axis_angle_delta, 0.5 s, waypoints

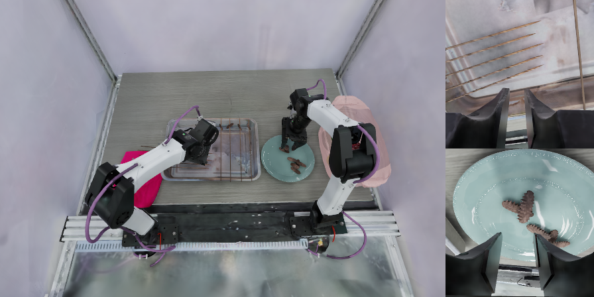R 310 -242 62, 6 12 -99, -16 -98 -12, 41. L 259 118 92, 43 -7 -90, -32 -94 -8, 17. Camera -154 37 941, 47 -1 -88, -5 -100 -1

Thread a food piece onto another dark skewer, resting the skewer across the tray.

right position: 0.9 -0.4 0.1; rotation: -0.12 0.30 -0.95 9.8; gripper: 4.0
left position: 2.5 6.1 0.8; rotation: 0.02 0.11 -0.99 30.3; gripper: 1.8
